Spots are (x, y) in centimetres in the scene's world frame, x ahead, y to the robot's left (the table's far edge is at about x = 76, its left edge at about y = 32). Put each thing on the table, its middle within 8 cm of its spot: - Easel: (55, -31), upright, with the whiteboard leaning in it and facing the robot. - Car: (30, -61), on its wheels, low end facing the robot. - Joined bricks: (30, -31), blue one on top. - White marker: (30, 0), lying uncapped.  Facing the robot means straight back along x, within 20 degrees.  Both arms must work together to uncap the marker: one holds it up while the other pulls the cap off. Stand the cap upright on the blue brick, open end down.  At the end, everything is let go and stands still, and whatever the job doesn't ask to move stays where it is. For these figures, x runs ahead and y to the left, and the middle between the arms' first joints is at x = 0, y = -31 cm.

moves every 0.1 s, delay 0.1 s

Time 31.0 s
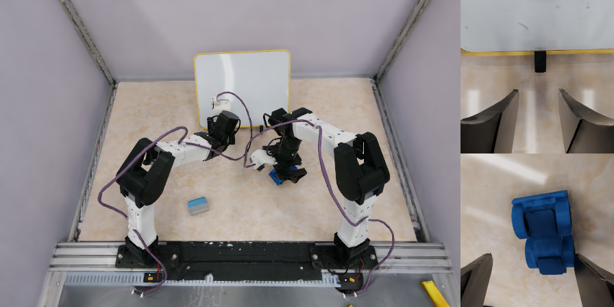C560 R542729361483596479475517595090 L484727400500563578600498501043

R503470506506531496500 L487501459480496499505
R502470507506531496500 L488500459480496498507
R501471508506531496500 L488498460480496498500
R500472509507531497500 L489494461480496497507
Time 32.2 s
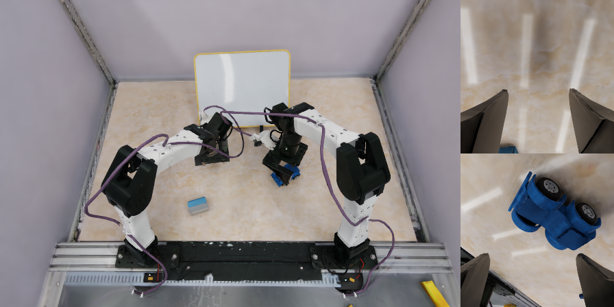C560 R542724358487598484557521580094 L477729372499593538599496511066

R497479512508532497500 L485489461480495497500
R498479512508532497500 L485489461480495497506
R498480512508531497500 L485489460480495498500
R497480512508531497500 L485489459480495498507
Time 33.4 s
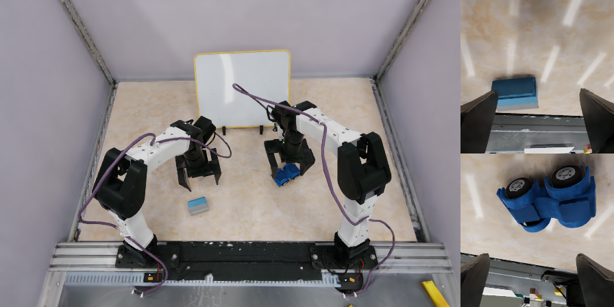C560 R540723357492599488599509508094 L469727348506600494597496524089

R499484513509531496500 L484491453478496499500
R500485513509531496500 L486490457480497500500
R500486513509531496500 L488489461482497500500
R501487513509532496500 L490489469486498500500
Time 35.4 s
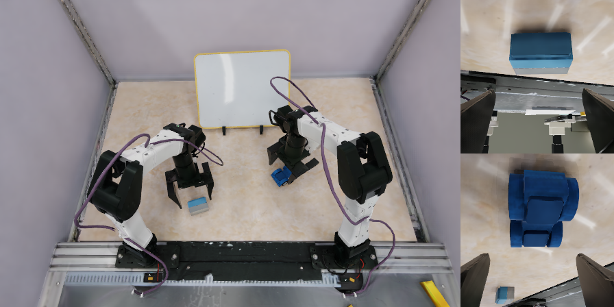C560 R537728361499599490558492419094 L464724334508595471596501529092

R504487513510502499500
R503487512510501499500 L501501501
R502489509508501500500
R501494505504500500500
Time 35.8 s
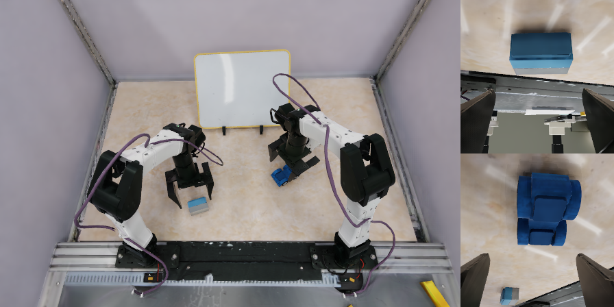C560 R538725364500600498557499418094 L464724334508595471596501529092

hold
R501504499
R500504498
R500504498
R500503498
R500503499
R500503499
R499503499
R499503499
R499502499
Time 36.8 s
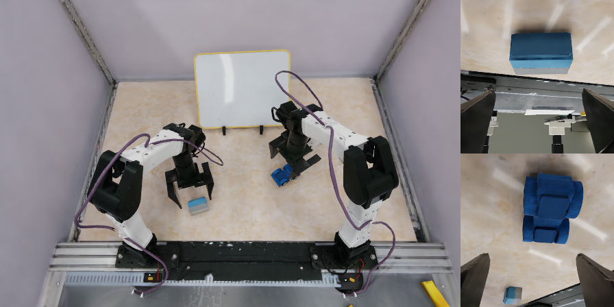C560 R538724365500600500556500417095 L464724334508595471596501529092

hold
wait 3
R501504498500502500500 L500505501
R503508496500504500500 L501509501
R506516494500506500500 L502517500
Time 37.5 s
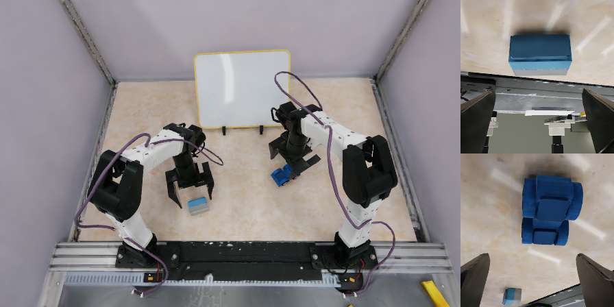C560 R538726364500600499556499417095 L464725335509595471596500529092

R507521494501508501500 L502522499
R506521498502508501500 L501524497
R503517502504508502500 L501523498
R499512507505506502500 L502519498
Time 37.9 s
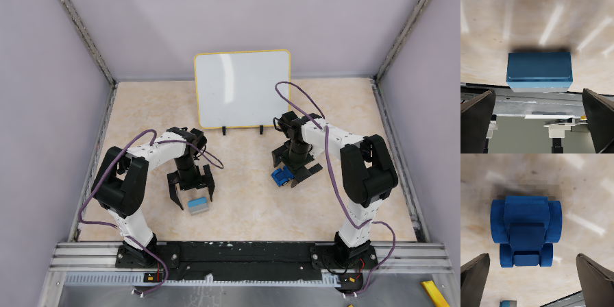C560 R541734360502600495552495415095 L464731335508595470596501529092

R497512508505504502500 L502517498
R497509507504503502500 L502513498
R498508506503503502500 L502511497
R499506503502503501500 L502507497
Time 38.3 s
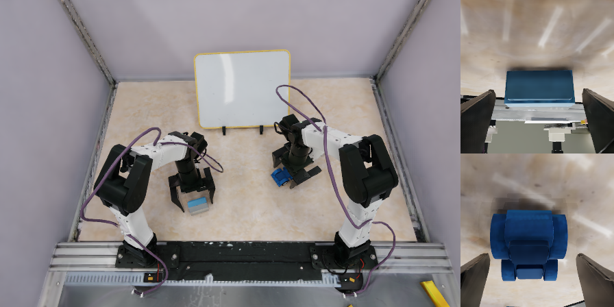C560 R541737361501600498551498414095 L464735335509595471596500529092

R499504502501503501500 L502505496
R499503502 L501503496
R499502501 L501502495
R500502501 L500502495
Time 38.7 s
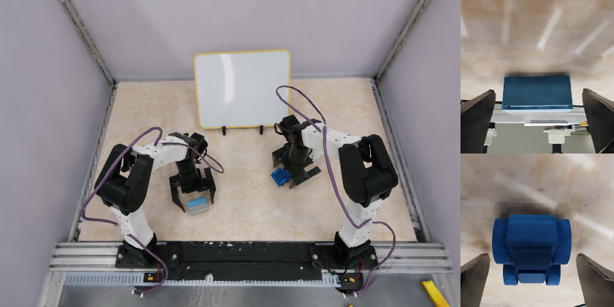C560 R541737362500600499550499414095 L465736335509596472596499529092

L500502494
R500501500500501500460 L500501495499499501460
R499501500500501500460 L500501497499499501460
R499500499500500500460 L501500499500500500460
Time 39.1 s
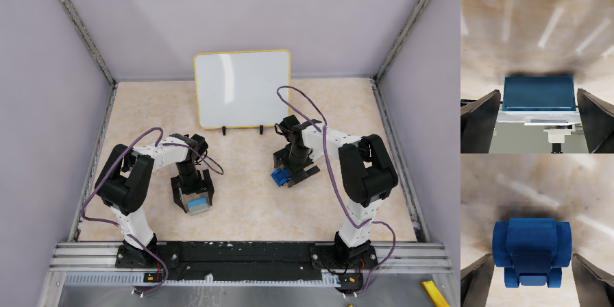C560 R541738362500600499549499413070 L464737334508595471596501529071

R499500499500500500460 L500499500500500500460
R500500499500500500460 L500500500500500500460
R500500499500500500460 L500500500500500500460
R500500499500500500460
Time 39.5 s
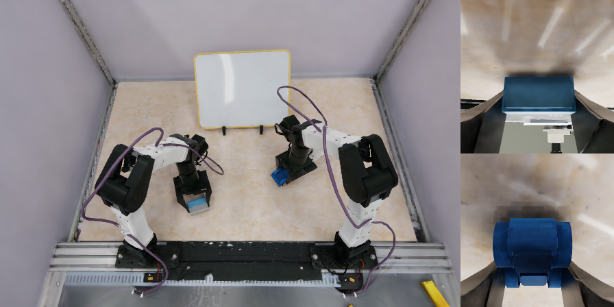C560 R541738362500600499548499412056 L465737334508595471596501530062

R500496499 L500494500
R500492499 L500489500
R501485500 L500480500
R501478500 L500470500
R501475500 L501466501
R499471502 L501466501
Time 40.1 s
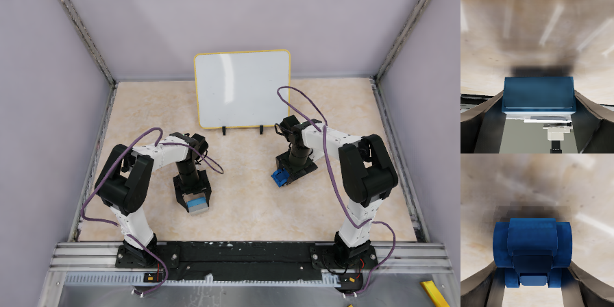C560 R541737361501600497548497412056 L465733334508595470596501530062

R498474505 L499474499
R498477505503500502490 L498482498
R498480505503500502490 L499487498
R498481505503500502490 L500488500
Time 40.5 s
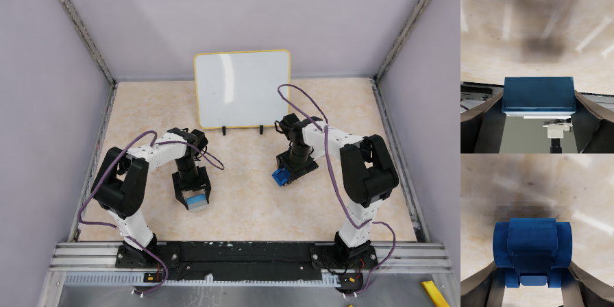C560 R541735361502600496548495413056 L465729334508595470596502529062

R497481506504499502490 L500489501
R497481507504499502490 L500489501
R497483507504499502490 L500490501
R499489504503499501490 L500492501
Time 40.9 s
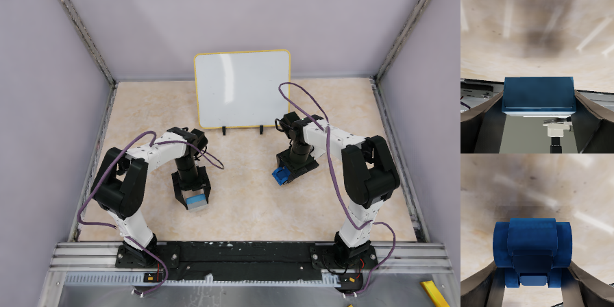C560 R541731362500600498548499412055 L465728334508595471596501530062

R500497500 L500496501
R501502497
R501503498
R501503499
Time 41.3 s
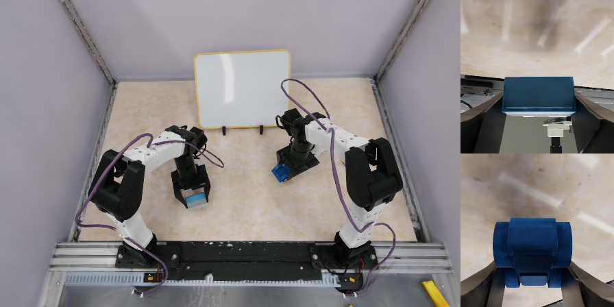C560 R541730362500600500549500413055 L465726334508595471596501530062

R501503499
R501503499
R501503499
R501503499
R500503499
R500503499
R506503500499496500490 L502501502503502500490
R512504501499492500490 L505501504506503499490
R520504501499485500490 L510500509511506497490
R526505502499479500490 L514500514517509496490
R529505501500474500490 L517499518522511494490
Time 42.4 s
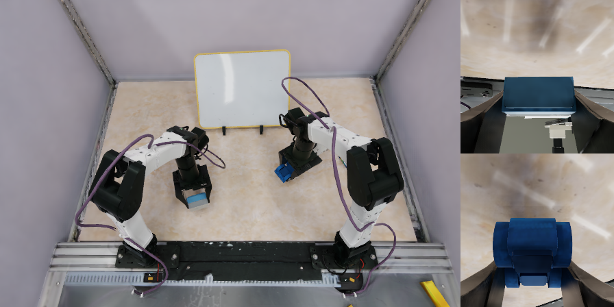C560 R545730363500600499557500418055 L467726335509596475596498526062

R530505501500471500490 L517499521525512494490
R530506501500469500490 L516501522526512495490
R531505503500469500490 L515503523526512495490
R531505503500468500490 L516504525526512495490
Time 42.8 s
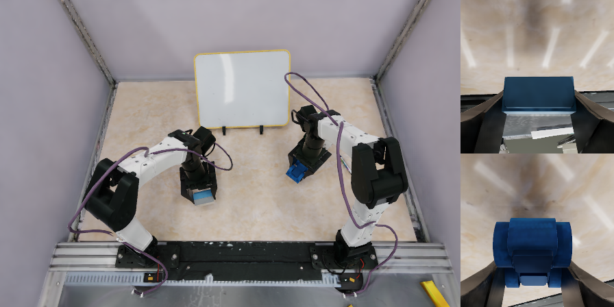C560 R554730363500600499573499432055 L472725337513599490598488515062

R531506503500468500490 L517503527527512495490
R531506504500468500490 L519502529528512494490
R531507505500468500490 L520501529528513494490
R531507505500468500490 L521499530529513493490
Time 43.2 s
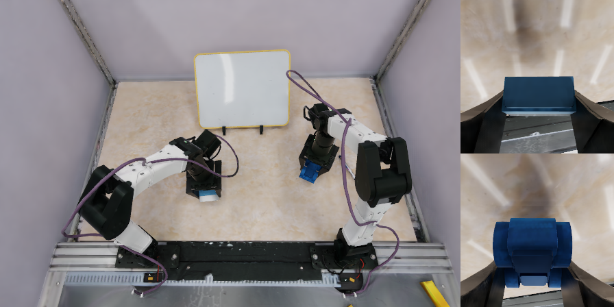C560 R565731363500600498591499458056 L477726341519598510598481499062

R531507507500468500490 L521498532530512493490
R530509508500469500490 L522497532530512493490
R530512508500469500490 L524495533531512492490
R523515509501475500490 L525493534531512492490
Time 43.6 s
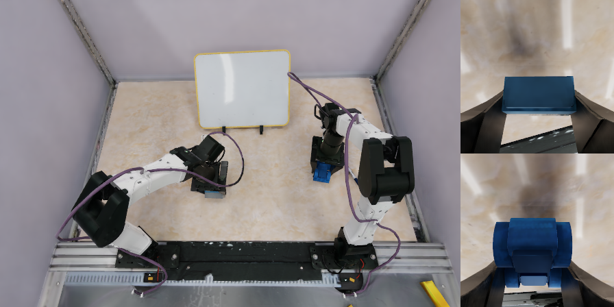C560 R573732363500600497598500481056 L481727345525594524596478484062

R516518509502481501490 L526492534532511491490
R508518508502488500490 L526490534532511491490
R504518505501493500490 L527488534532511490490
R501513503500496500490 L527486534533511490490
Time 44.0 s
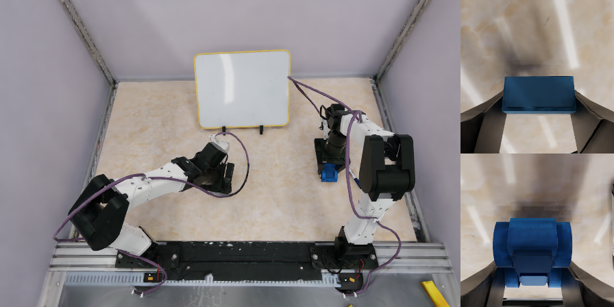C560 R578736365500600498600500499055 L486730350535585540592478466062

R500509504 L528485535533511489490
R500507503 L529484535534511488490
R500507503 L530483535534511488490
R500506502500500500526 L530483534534511488490
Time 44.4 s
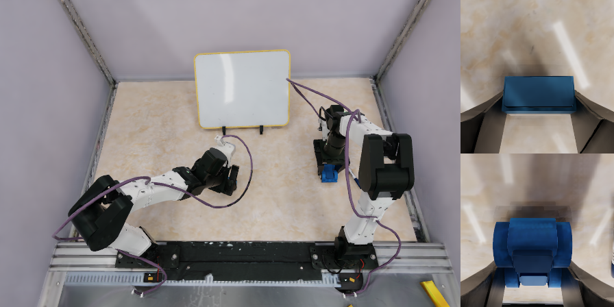C560 R579737365500600499600500500055 L491731354544574550586481453062

R500506502500500500526 L530485533533511488490
R500505501500500500525 L529486532532511488490
R500504501 L530484531533511488490
R500496500 L529488527531512488490
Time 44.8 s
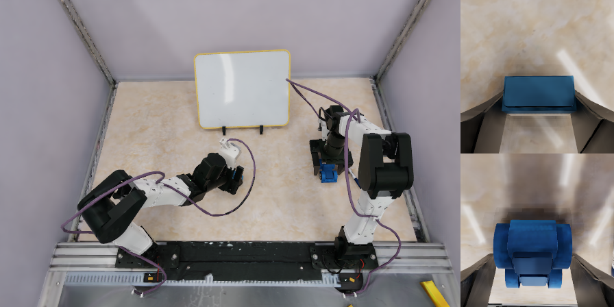C560 R579738366500600499600500501080 L497732362556556561578489438062

R500488500 L527491524530512488490
R501474500501499501500 L521495517524510490490
R502461502503499501500 L514499511518507492490
R507456505511496503500 L507501505512504494490
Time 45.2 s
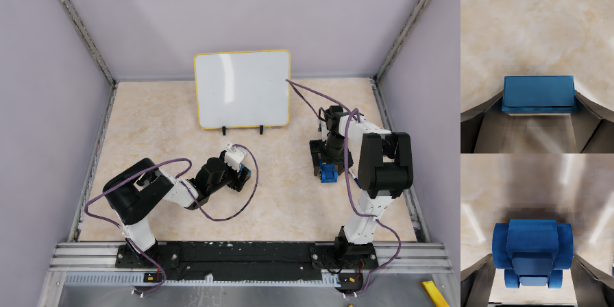C560 R579737365500600497600500501080 L504733367566538565571498429062

R511454507520494504500 L503502501507502496490
R514461507525492505500 L500502499505501497490
R514472505526490506500 L498502498503501499490
R513483510527489506500 L497502499
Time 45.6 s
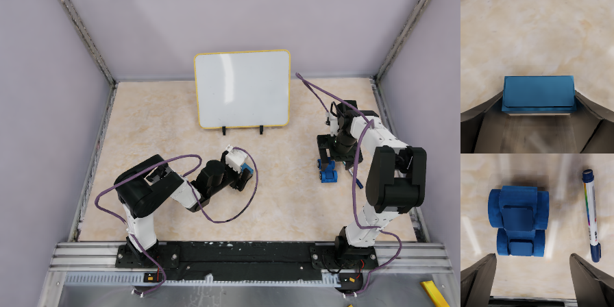C560 R584726365497599514600502506080 L506733368568533566570499428062

R512488514528488507500 L497502499
R511488517531487507500 L497502499502501499526
R511485521533487507500 L498502498502501499526
R510484523534486506500 L498501498502501500524
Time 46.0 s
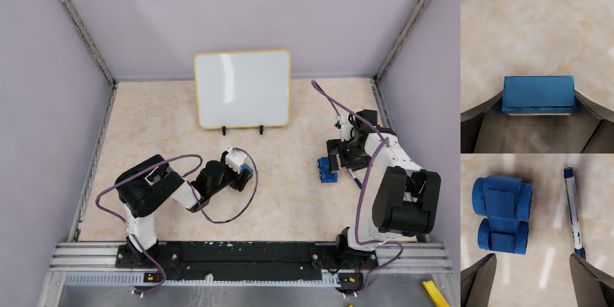C560 R589727363489594533599506514080 L505735367568534565569499428085

R510483525535486506500 L500494502503500498500
R510484525535485506495 L499488501503499498500
R510484525535485506495 L497485499502499497500
R508483524533486504475 L495480497502499498500
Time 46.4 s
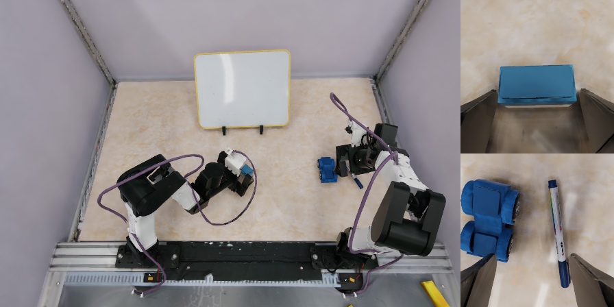C560 R594728365480582554597508523076 L504735366569534564568500427087

R504482523530486503478 L494477496502499498500
R501481522527488501485 L495475497502499498500
R501480520523489501500 L495479497
R501481517520491500500 L495487496
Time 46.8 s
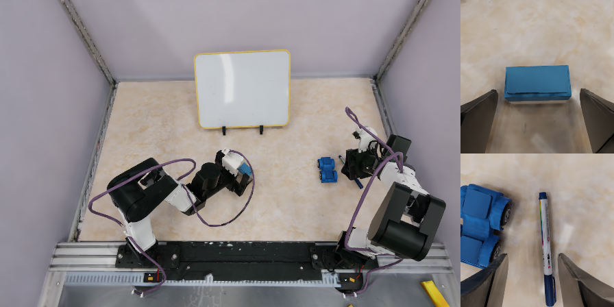C560 R597729367473571566595507531055 L503730365569531565568500427087

R501482515518492501480 L494490496
R500485513517493501480 L494490496
R499488511515493501485 L494488496
R499488511514494501500 L496488497
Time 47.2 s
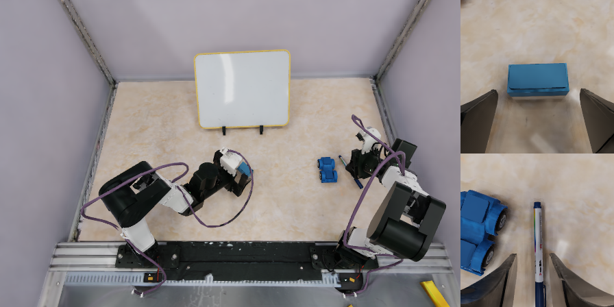C560 R598728369471563572594504535036 L502728364569532565568500427087

R498488511511494501500 L497491498
R497489510509495501500 L498494499
R497490508507496501500 L498496499
R497490507506497501500 L498495500
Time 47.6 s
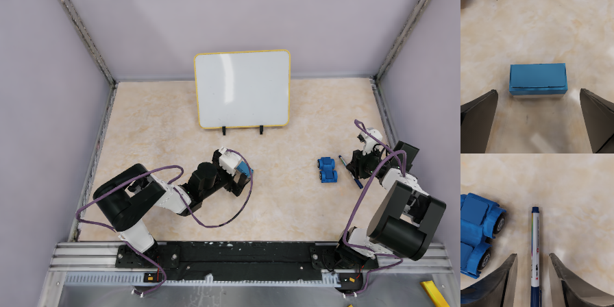C560 R598727370469560574593502537036 L501727363569532565568500427087

R497490506506497501500 L498494500
R498492505505497501500 L499494500
R499493504504498500500 L499496500
R499495502
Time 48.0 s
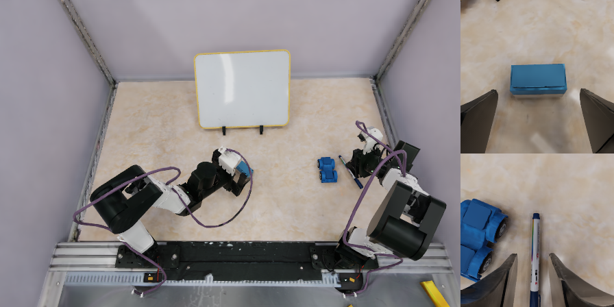C560 R598726371467556576592502539036 L501725363569531565568500427087

R500497501 L499502501
hold
hold
hold
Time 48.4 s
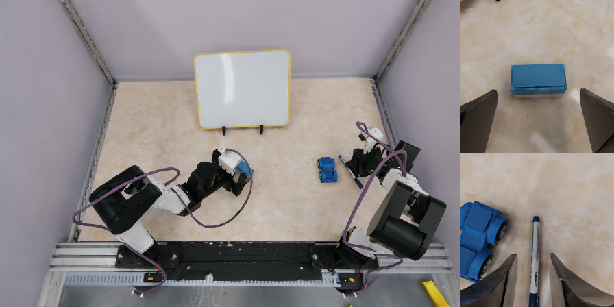C560 R598725372466555576592501540036 L501726363569531565568500427087

R500503502
R499508503500502500500
R499515506
R499523507499503500500
R497526509497503501500
R497525509497503501500
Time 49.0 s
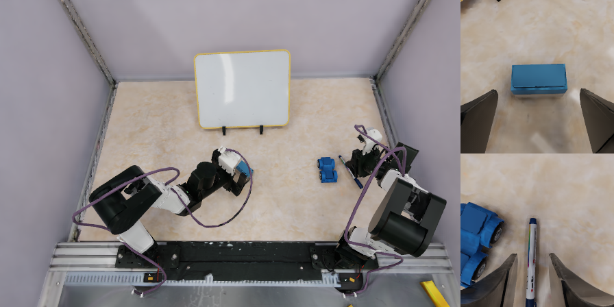C560 R597729373466554577592500540036 L501726363569532565569500427087

R499521509498504500500
R501519509499504499500
R500517507498504499500
R500514506498503500500
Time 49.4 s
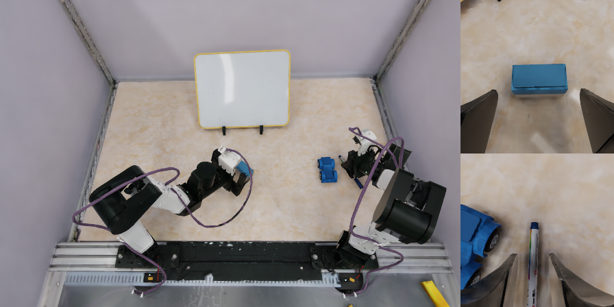C560 R596734375466554577592500540036 L501726363569532565569500427087

R501511504498504500500
R501509502497504500500
R500509500497503500500
R500509499496503500500
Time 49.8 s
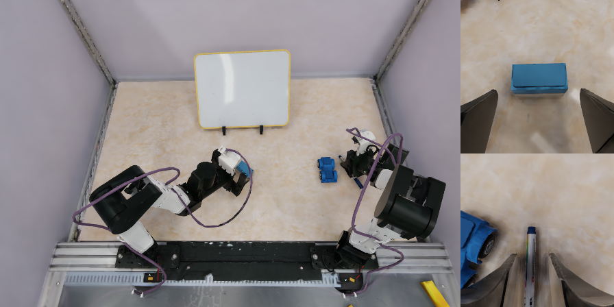C560 R597734376467553578592499539036 L501726363569532565569500427087

R500509499496503500500
R500509498496503501500
R499508498496502501465
R500506498497502501465
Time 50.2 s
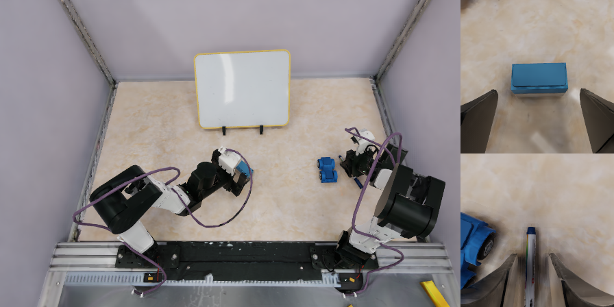C560 R596736376468555577592500538023 L501726363569532565569500427087

R500503499498501500478
R500502499499501500492
R500502499499500500492
R500502498499500500492
